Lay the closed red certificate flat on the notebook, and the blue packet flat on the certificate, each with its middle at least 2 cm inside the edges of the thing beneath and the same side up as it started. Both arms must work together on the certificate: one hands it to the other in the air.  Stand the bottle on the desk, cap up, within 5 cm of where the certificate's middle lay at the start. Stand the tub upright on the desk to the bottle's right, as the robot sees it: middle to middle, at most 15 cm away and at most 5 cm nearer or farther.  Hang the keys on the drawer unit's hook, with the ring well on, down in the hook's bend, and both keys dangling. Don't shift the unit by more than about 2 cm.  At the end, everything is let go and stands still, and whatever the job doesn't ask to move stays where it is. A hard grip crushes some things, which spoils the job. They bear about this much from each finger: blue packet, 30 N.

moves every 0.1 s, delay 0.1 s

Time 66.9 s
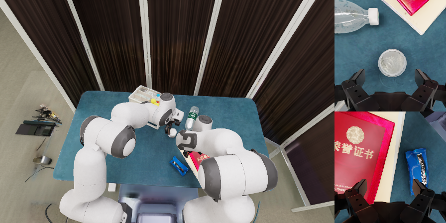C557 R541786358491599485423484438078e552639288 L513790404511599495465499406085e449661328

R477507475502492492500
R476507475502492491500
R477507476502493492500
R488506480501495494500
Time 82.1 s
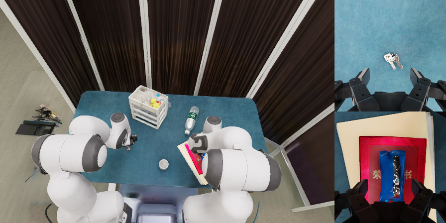C557 R567788361506599487409500459075e556639292 L442794377500600501402500479070e428643305

hold
hold
hold
hold
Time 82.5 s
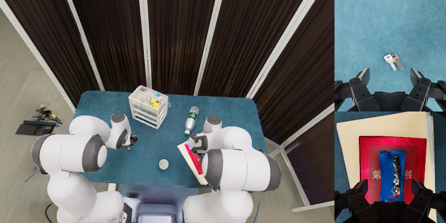C557 R567788361506599487409500459075e556639292 L442794377500600500402500479070e428643305

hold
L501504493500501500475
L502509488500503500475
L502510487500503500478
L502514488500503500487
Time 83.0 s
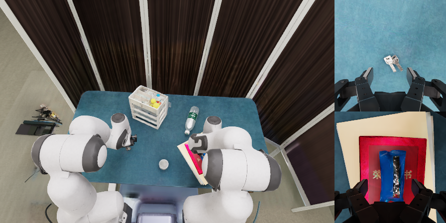C557 R567788361506599487409500459075e556639292 L442794375500600499402499480054e428643305

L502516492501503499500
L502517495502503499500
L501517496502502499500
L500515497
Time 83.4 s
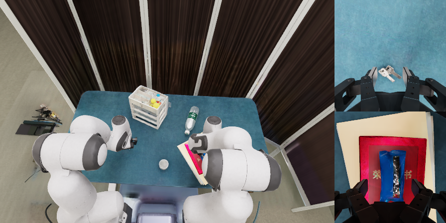C557 R567788361506599487409500459075e556639292 L443797373500600498402499483045e428644307

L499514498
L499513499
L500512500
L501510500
